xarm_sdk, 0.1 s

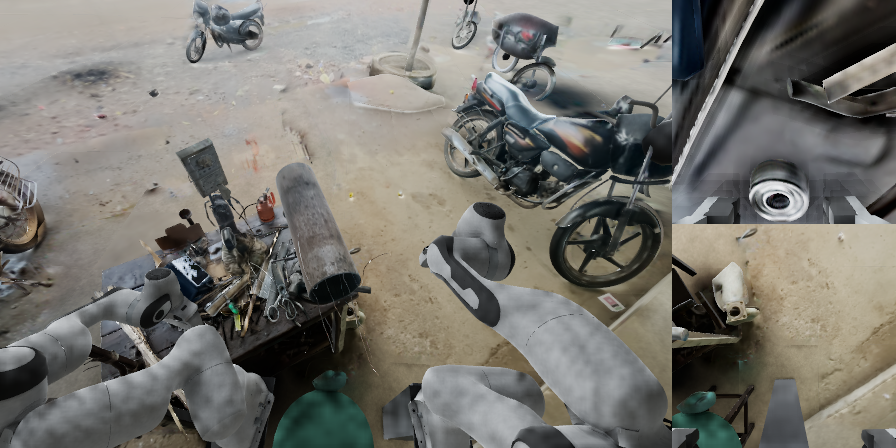R 331 -315 307, -1 1 -100, -1 -100 -1, 78. L 207 612 18, -28 8 -96, -27 -96 0, 41. Camera -109 10 1072, 62 3 -78, 5 -100 0
right.set_servo_cartesian([331.0, -314.9, 306.6, -179.3, 0.4, -0.8])
right.set_gripper_position(850)
left.set_servo_cartesian([206.5, 612.0, 17.8, -179.7, 16.9, -15.6])
left.set_gripper_position(443)

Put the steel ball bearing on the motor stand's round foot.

left.set_servo_cartesian([210.4, 612.7, 15.1, -179.9, 16.1, -15.6])
left.set_gripper_position(458)
